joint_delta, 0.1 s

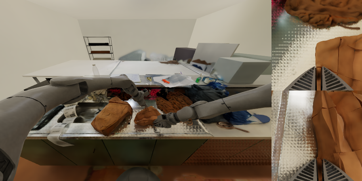R joints 59 -61 -156 -117 35 -7 3, 476 -146 28, 33 46 -82, 93 -1 36, 8. L joints -31 26 93 -85 -76 50 -5, 612 -84 110, 27 -44 -86, -89 -46 -4, 8. Base. Camera 63 24 661, 84 0 -54, -1 -100 0

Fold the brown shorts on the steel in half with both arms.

R494488510496492490506492 L500500502500500502500492 B500500500
